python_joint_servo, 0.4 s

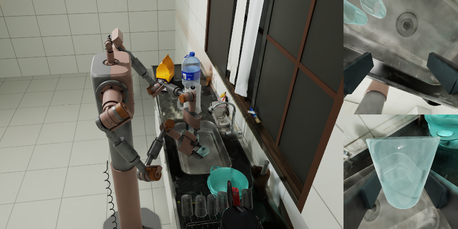R joints 123 -82 -143 -97 -18 88 83, 494 -187 201, 78 -20 -59, -42 -87 -26, 52. L joints -129 -108 152 -67 -27 101 -93, 465 16 206, 0 1 -100, 46 -89 -1, 78. Camera 111 -1550 1445, 12 82 -56, 99 -14 0
right.servo_j([2.142, -1.430, -2.501, -1.697, -0.323, 1.543, 1.457])
right.gripper.move(0.052)
left.servo_j([-2.259, -1.883, 2.654, -1.172, -0.476, 1.764, -1.618])
left.gripper.move(0.078)

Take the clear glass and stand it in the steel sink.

right.servo_j([2.047, -1.397, -2.631, -1.655, -0.505, 1.235, 1.467])
right.gripper.move(0.046)
left.servo_j([-2.262, -1.878, 2.653, -1.166, -0.477, 1.760, -1.608])
